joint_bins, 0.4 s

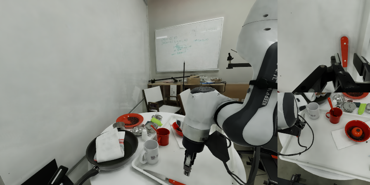R joints 11 22 6 -143 -6 170 24, 462 159 92, 9 5 -99, 1 100 5, 31. Camera 406 559 528, 55 -80 -25, -83 -55 -7

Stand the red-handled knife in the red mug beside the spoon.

152 134 108 124 118 143 134 88
